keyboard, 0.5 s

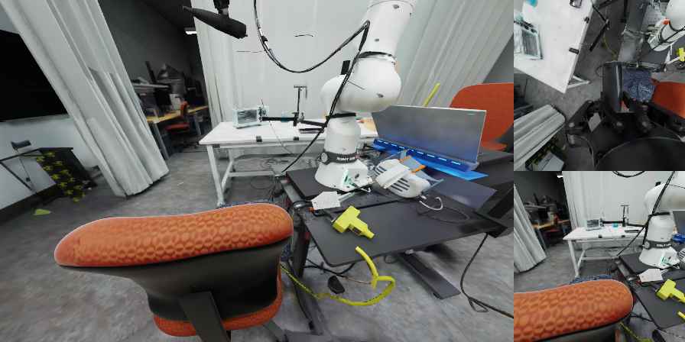R -105 -230 713, 6 95 32, 38 27 -89, 46. Camera 364, -2 48 88, 100 5 0

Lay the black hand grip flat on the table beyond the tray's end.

> a13 r5 w30 k1 e3 j1 x40
